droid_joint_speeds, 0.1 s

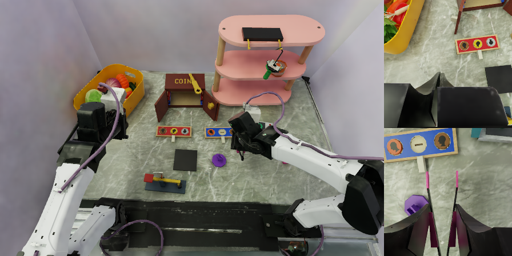R joints 40 80 53 -31 27 37, 277 -137 114, 66 -2 -75, -6 -100 -2, 36. L joints -5 47 50 -34 4 2, 271 276 232, 86 -13 -50, -15 -99 1, 0. Camera -144 44 846, 55 1 -83, 2 -100 1

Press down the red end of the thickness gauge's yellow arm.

[-0.57, -0.11, -0.05, 0.09, -0.32, -0.52, 0.59, 0.00, 0.00, 0.00, 0.00, 0.00, 0.00, 1.00]
